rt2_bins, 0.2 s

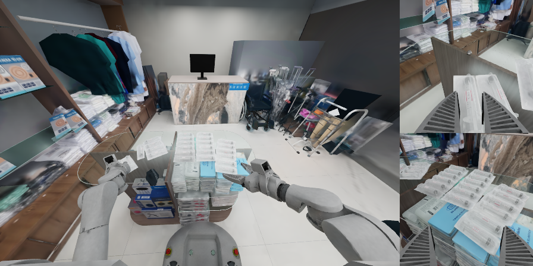R 397 -157 111, 71 41 -57, 50 -87 0, 119. L 477 524 26, 63 52 -58, 64 -77 0, 40. Base. Camera 54 24 632, 78 0 -62, 0 -100 1

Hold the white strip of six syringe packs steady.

0 128 128 128 128 128 128 3 128 128 138 128 128 128 168 128 128 128
